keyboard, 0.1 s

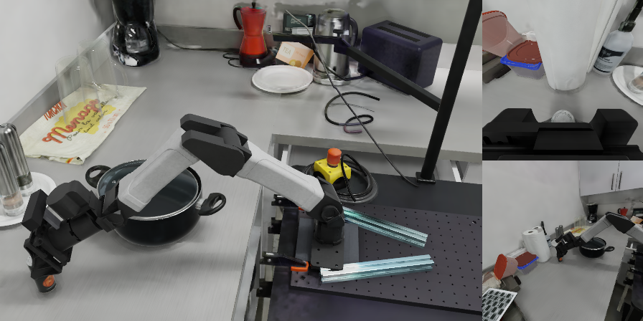R -440 817 736, -87 48 -12, -13 1 99, 37. Camera 884, 0 58 81, 100 0 0

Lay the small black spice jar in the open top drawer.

> d2 r13 x37
